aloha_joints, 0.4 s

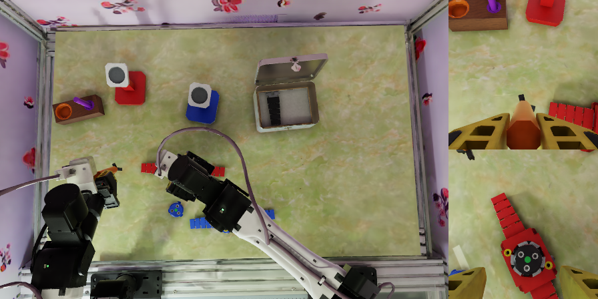R joints 52 119 98 -32 -6 -5, 321 137 128, 27 54 -80, 87 -49 -3, 54. L joints 1 64 47 -32 -4 -7, 316 319 167, 65 8 -75, 15 -99 3, 18. Camera 307 20 862, 9 0 -100, -2 -100 0
[0.015, 1.117, 0.823, -0.558, -0.071, -0.124, 0.19, 0.908, 2.080, 1.715, -0.561, -0.112, -0.087, 0.58]

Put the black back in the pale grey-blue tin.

[0.016, 1.117, 0.823, -0.558, -0.070, -0.121, 0.03, 0.938, 2.298, 2.003, -0.832, 0.004, 0.014, 0.58]
